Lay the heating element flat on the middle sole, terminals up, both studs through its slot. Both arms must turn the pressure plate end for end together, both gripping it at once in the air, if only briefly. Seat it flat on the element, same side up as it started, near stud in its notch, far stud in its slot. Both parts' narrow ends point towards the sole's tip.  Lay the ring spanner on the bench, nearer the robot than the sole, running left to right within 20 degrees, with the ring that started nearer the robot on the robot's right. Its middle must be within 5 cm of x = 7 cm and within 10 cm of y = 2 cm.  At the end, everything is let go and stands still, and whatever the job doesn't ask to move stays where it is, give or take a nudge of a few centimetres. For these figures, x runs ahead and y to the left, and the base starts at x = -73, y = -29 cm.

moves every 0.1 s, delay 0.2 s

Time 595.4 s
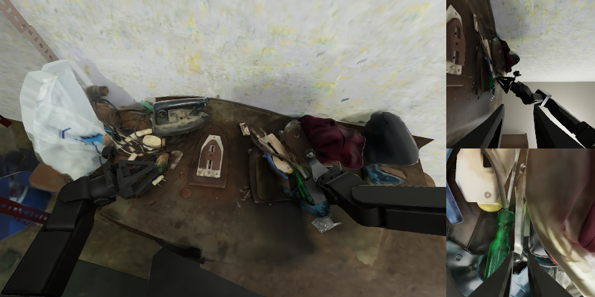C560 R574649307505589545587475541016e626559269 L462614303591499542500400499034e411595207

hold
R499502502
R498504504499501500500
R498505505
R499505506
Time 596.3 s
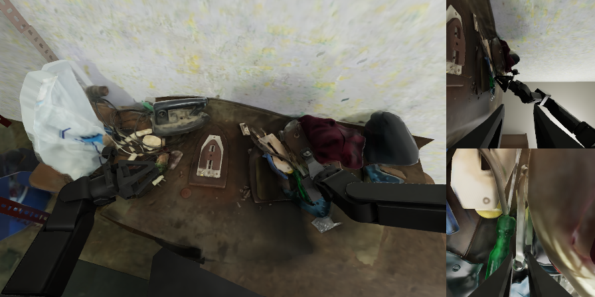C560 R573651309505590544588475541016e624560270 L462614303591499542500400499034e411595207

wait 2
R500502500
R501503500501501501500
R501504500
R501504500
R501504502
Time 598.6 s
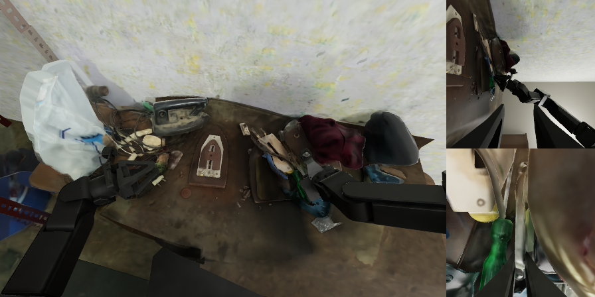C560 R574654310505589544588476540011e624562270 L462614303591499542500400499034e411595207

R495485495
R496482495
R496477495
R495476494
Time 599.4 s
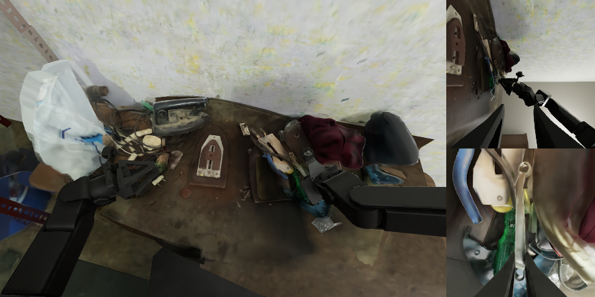C560 R570643304505590543589476539011e625559270 L462614303591499542500400499034e411595207

R502496500
R503496501
R503496501
R503496501
R502497501
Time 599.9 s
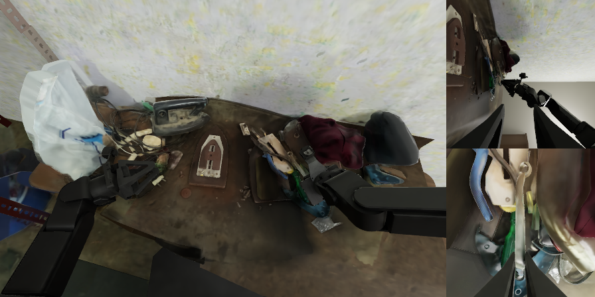C560 R568640303504590543589477540011e626558270 L462614303591499542500400499034e411595207

R501498501
hold
hold
hold
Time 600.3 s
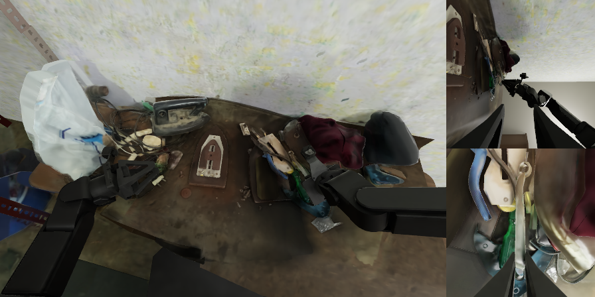C560 R569639303504590544589477540011e626557270 L462614303591499542500400499034e411595207

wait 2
R495501499499496501500
R490501497497492501500
R486499496496488502500
R481499496496485504500
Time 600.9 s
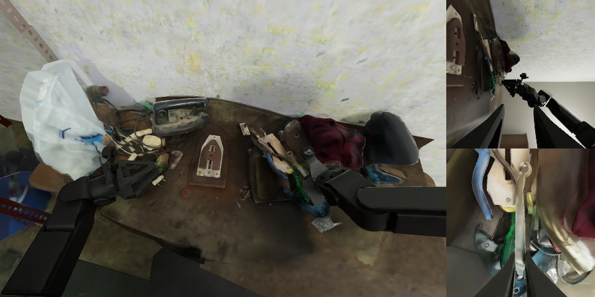C560 R568639303503590543588477542011e626556270 L462614303591499542500400499034e411595207

R481499495496484504500
R481500495495484503500
R481500496495484503500
R481501497496484503500
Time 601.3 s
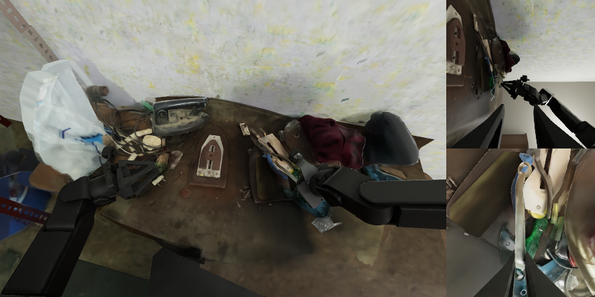C560 R560639301489592537577484561011e627553273 L462614303591499542500400499034e411595207

R482503497495485503500
R480504497495484503500
R478502499495484504500e491501510
R478502499495484503500e490502511
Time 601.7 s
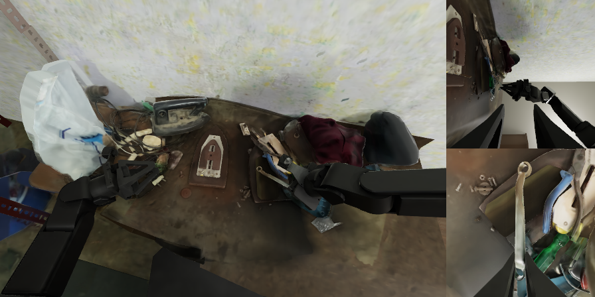C560 R551638297475594524557495582011e626549276 L462614303591499542500400499034e411595207

R478503501496486503500
R475501503496485504500
R472504502496486504500
R470508502496488503500
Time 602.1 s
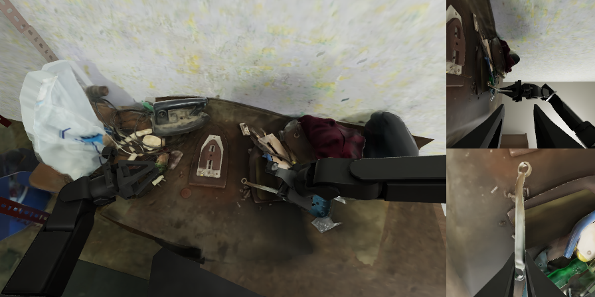C560 R544638293467594510537503593011e623549280 L462614303591499542500400499034e411595207

R465512500496490502500
R463512502498492501500
R470510502498495501500
R471510501497495501500e475516510
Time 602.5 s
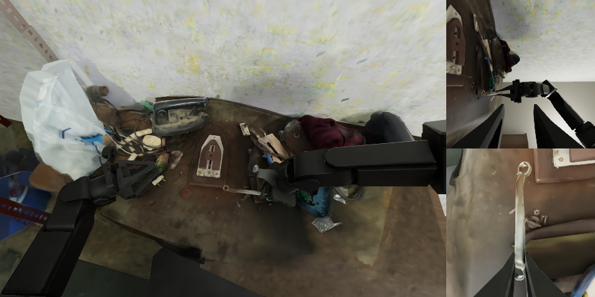C560 R532639293461592498518509598011e614551288 L462614303591499542500400499034e411595207

R469513501497494501500e472518509
R467511503498496502500
R465511499497495502500
R469512500497495502500
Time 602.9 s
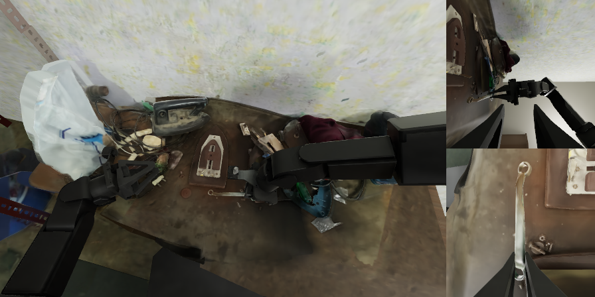C560 R519643293461592492507512599011e603556293 L462614303591499542500400499034e411595207

R471512501498497502500
R480515499497497501500
R486517497497497501500
R489517500498498500500
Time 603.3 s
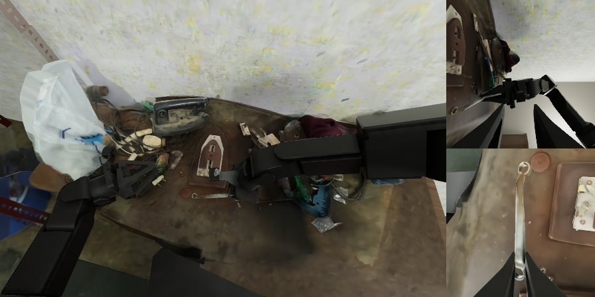C560 R509645293459591488499513599011e593559297 L462614303591499542500400499034e411595207

R493516498498498500500
R496515498
R498514498498499499500
R497512496
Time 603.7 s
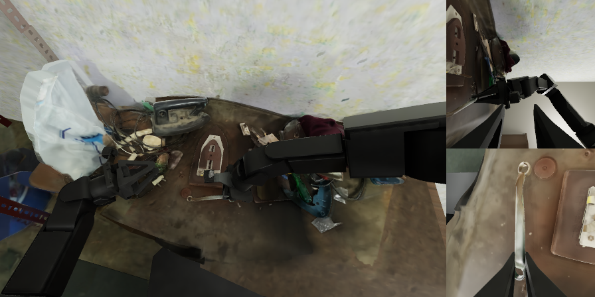C560 R505649294458589484494515599011e588561298 L462614303591499542500400499034e411595207

R495511498e494511496
R496512496e496511495
R495510497
R495505500
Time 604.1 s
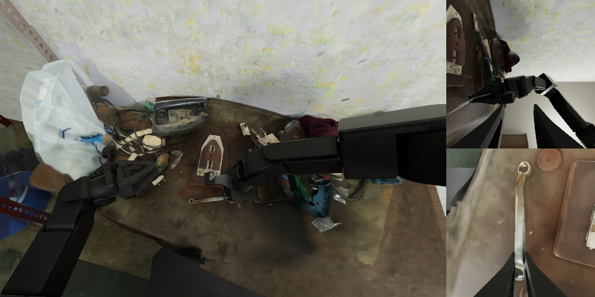C560 R506653293460590482493516598011e586563298 L462614303591499542500400499034e411595207

R495504501
R495504501
R495504501
R497503499
